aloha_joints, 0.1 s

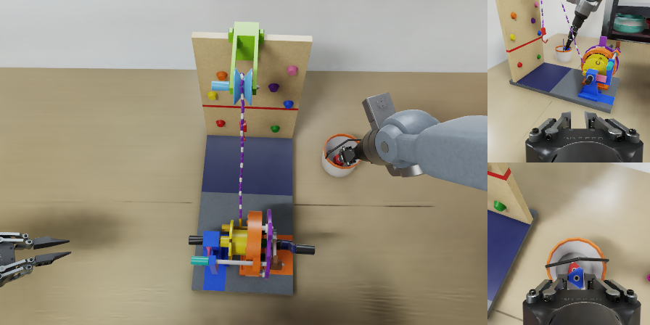R joints 57 62 -129 89 137 -16 8, 589 -236 68, 37 10 -92, 30 -95 1, 24. L joints -10 9 70 -95 -63 -19 63, 343 331 178, 30 -84 -46, -94 -35 3, 21. Camera 152 1 913, 45 0 -90, 0 -100 0
[-0.180, 0.159, 1.220, -1.659, -1.106, -0.328, 1.094, 0.20, 0.988, 1.079, -2.256, 1.556, 2.390, -0.282, 0.139, 0.23]

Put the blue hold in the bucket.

[-0.180, 0.159, 1.220, -1.659, -1.106, -0.328, 1.094, 0.19, 0.963, 1.087, -2.251, 1.533, 2.389, -0.276, 0.132, 0.00]
